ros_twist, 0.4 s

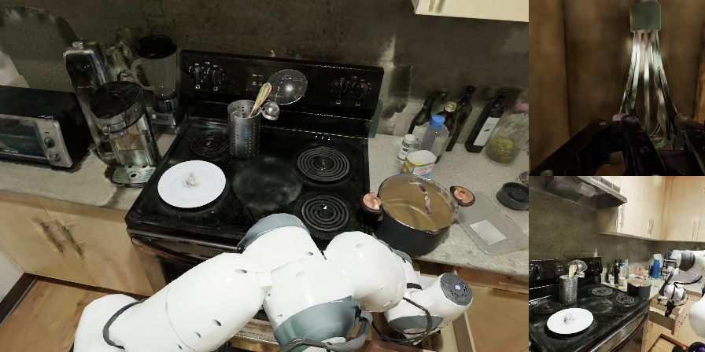R 307 -612 -114, 15 1 -99, -6 -100 -2, 26. Camera -139 -258 877, 72 9 -69, 13 -99 1

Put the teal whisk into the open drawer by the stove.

twist: {linear: {x: -0.001, y: 0.000, z: 0.001}, angular: {x: 0.00, y: 0.01, z: 0.00}}
gripper: {position: 0.000}
